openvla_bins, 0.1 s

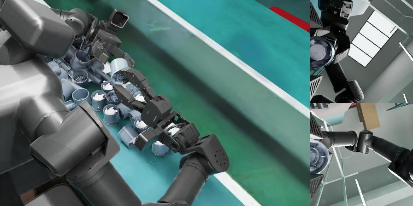R -100 -71 1219, -72 -65 26, 36 -66 -66, 60. L -109 -114 1261, 34 56 -75, -79 -26 -55, 79. Camera 1137, 0 -69 -72

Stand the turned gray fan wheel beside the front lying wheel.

128 128 128 128 128 128 109 129 130 126 128 128 128 189
